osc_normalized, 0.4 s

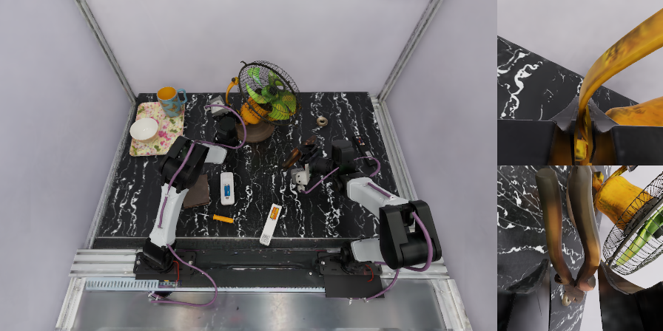R 351 -155 131, 52 75 -41, 42 19 89, 49. L 587 101 126, 99 14 8, 8 -88 46, 9. Camera -176 9 951, 51 2 -86, 1 -100 -2

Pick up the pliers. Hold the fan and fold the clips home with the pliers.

[0.011, 0.014, 0.048, 0.017, -0.049, 0.018, 0.88, 0.000, 0.000, 0.000, 0.000, 0.000, 0.000, 1.00]
